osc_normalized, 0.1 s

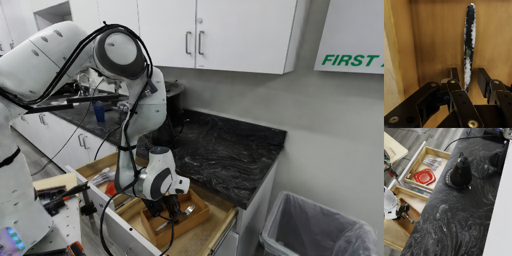R 450 -22 78, 14 0 -99, -5 100 0, 30. Camera 188 -568 729, 50 78 -37, 85 -53 2

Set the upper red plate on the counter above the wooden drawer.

[-0.002, 0.002, 0.001, 0.000, 0.000, 0.000, 0.31]
